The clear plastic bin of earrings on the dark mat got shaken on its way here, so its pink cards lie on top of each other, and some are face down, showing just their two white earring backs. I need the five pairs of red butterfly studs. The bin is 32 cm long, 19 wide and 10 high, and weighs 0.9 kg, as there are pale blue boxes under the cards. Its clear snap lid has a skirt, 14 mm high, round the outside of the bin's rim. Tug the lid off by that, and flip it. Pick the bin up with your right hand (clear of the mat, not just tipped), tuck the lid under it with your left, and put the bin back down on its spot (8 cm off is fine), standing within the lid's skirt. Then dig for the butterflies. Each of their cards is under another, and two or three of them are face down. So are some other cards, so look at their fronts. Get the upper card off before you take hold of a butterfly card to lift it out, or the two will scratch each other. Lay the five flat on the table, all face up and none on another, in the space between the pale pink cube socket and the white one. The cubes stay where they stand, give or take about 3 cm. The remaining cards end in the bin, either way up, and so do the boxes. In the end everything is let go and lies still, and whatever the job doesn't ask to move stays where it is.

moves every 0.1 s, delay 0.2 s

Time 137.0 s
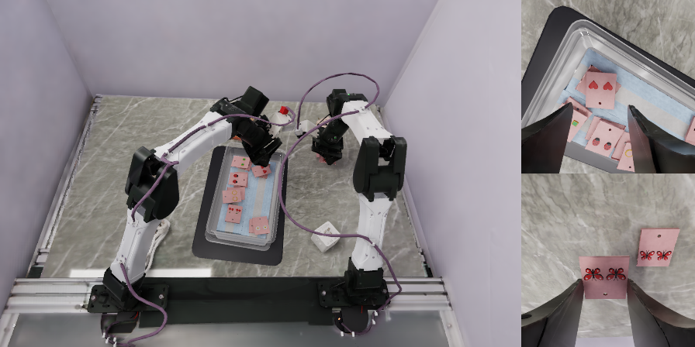C557 R570720409478597500512503599043 L516699395558580517537493407057

R499519504502499504500 L506521502
R500511503501499504500 L505519501
R500505500501499504500 L503520499497502501500
R500502499500499504500 L502520498497502501500
R500502497499499503500 L501520498497502501500
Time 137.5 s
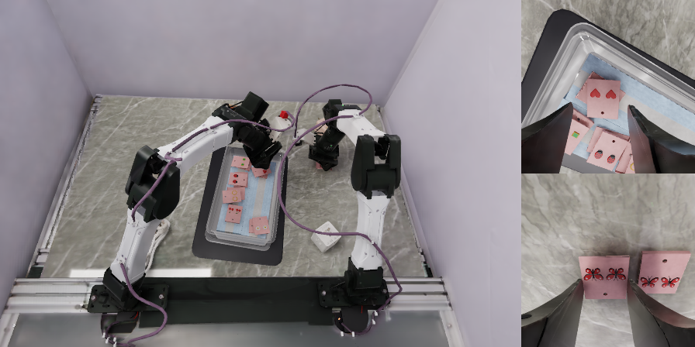C557 R570729411478597501512502599043 L517703396559579518536494407057

R500502496499499503500 L501520498497502501500
R500502495498499503500 L501519498497502501500
R501502495498499503500 L501514498497501501500
R500500497 L500506499
R501500497
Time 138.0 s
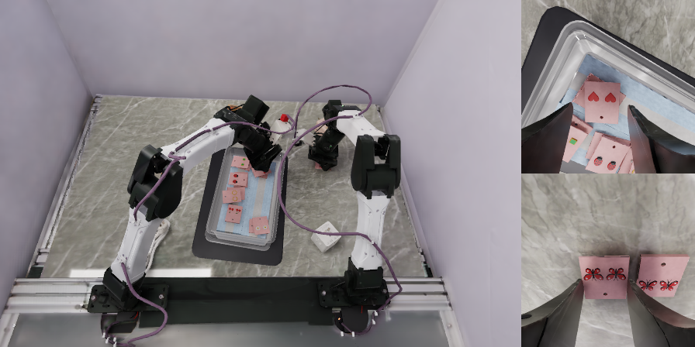C557 R569730411476597501511502599043 L518707396559580515535492407057

R501500497 L500496500
R500500497 L500497500
R500500497 L500497500
R500500498 L500497500
L500497500
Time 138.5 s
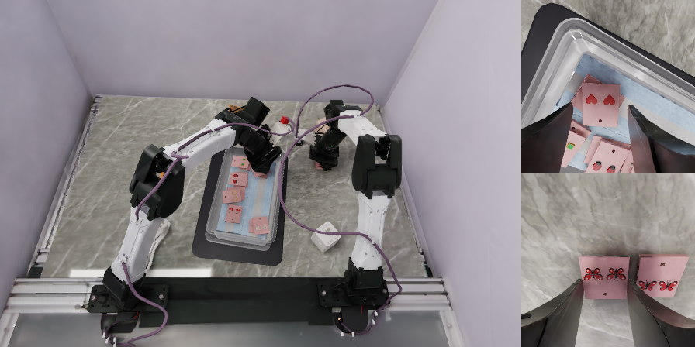C557 R569730411474597501511502599043 L518709395559580514534491407057

L500497500
L500497500
L500497500
L500497500
R500495502502501500514 L500501501
R500490503503501500512 L500504501499499500500
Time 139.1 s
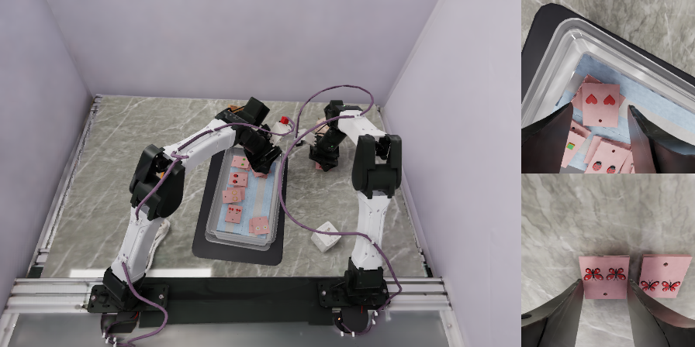C557 R569730410474597500511502599043 L518709395559580514534491407057

R500479504506501500510 L501509501
R500468504509500500500 L502513501498499501500
R500457501511503501500 L501517501
R500446499513505501500 L501519501
R500443486511516501500 L500520501
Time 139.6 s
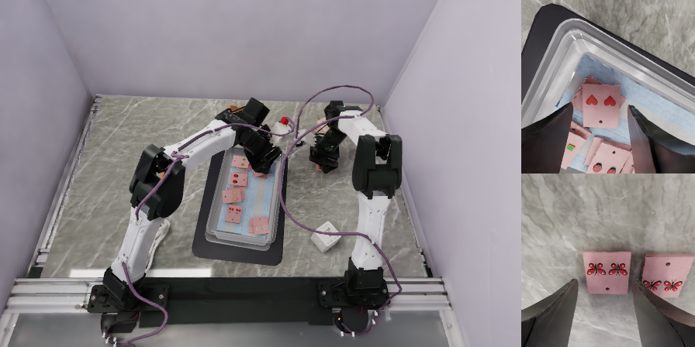C557 R570729410474597500511502599055 L518709395559580514534491406057

R500448474508526501500 L500520500
R500451456504540502500 L500518500
R500451449502550502500 L501515500
R500449445502556502500 L501513500
R498448445502559502500 L500513500
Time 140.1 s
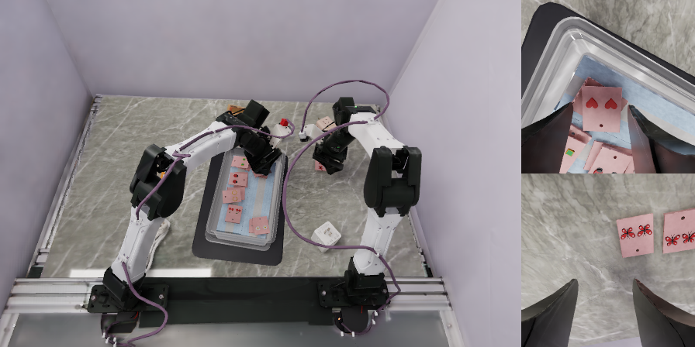C557 R570714398475596510533499594055 L518711396559580514534492406057

R498458451501553501500 L500513500
R499468456499548500500 L500513499
R500487471496534499500 L500512499
R502501483494524498500 L500507499
R502505493496514497500 L499502500
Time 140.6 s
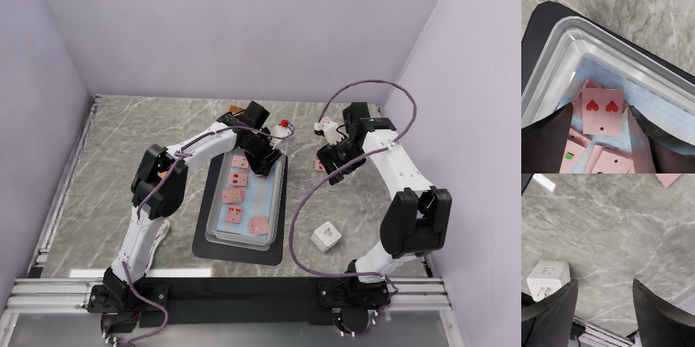C557 R569697378482596523580501560055 L518713396558580514535491407057

R502504498498508497500 L499502500
R502502501500505497500 L499502499
R501501502501503497500 L500502499
R501501502501503497500 L499502499
R502501503502502497500 L499502499
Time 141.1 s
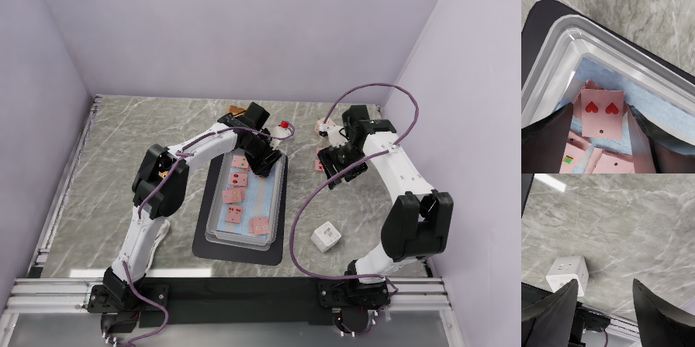C557 R569698374485597519588504548055 L518714396558580514535490407057

R501501503502501497500 L499502500
R501500503
R500499504
R500498504
R500498504
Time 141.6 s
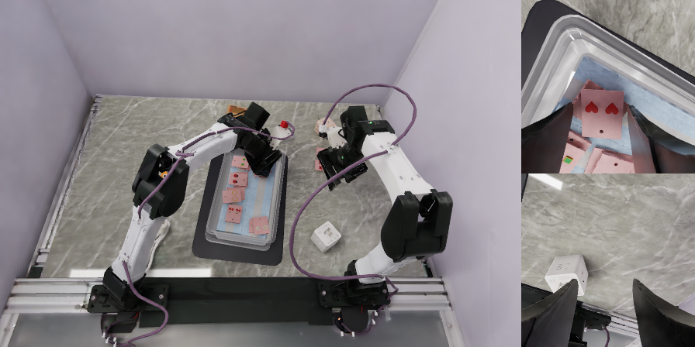C557 R569698374488597519589502546055 L518714396558580514535490407057

R500498503
R499499502
R499499501
hold
hold
